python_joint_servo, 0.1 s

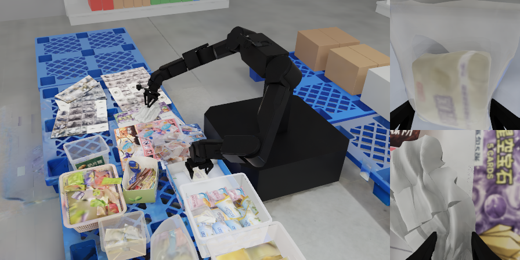R joints -24 55 34 -61 -70 20 45, 455 -475 92, 44 26 -86, 17 -97 -20, 34. L joints 47 -35 -82 84 42 -32 -64, 366 154 39, 0 -3 -100, -100 -4 0, 74. Camera 867 1484 1270, -28 -78 -56, -94 34 0
right.servo_j([-0.417, 0.967, 0.595, -1.057, -1.220, 0.356, 0.779])
right.gripper.move(0.034)
left.servo_j([0.817, -0.607, -1.436, 1.465, 0.733, -0.559, -1.117])
left.gripper.move(0.074)

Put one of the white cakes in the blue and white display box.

right.servo_j([-0.416, 0.968, 0.594, -1.057, -1.220, 0.356, 0.778])
right.gripper.move(0.048)
left.gripper.move(0.085)
